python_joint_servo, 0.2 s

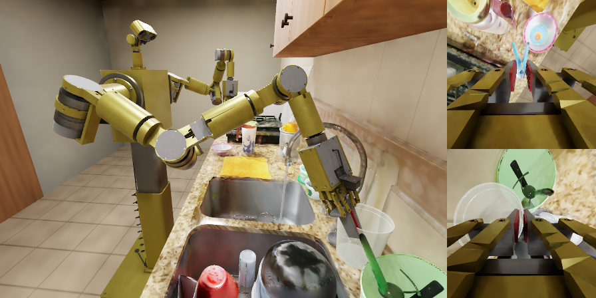R joints -28 76 -121 62 13 -96 -117, 715 -576 442, 41 -29 -86, -72 -68 -11, 6. L joints -154 -52 124 -116 -86 135 -4, 371 469 501, -2 3 -100, -89 -46 0, 15. Camera 475 -983 763, -9 93 -34, 100 10 0
right.servo_j([-0.481, 1.319, -2.114, 1.090, 0.221, -1.672, -2.047])
right.gripper.move(0.006)
left.servo_j([-2.682, -0.915, 2.170, -2.022, -1.496, 2.359, -0.063])
left.gripper.move(0.015)

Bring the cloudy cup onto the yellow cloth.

right.servo_j([-0.467, 1.316, -2.108, 1.090, 0.233, -1.676, -2.062])
right.gripper.move(0.000)
left.gripper.move(0.009)
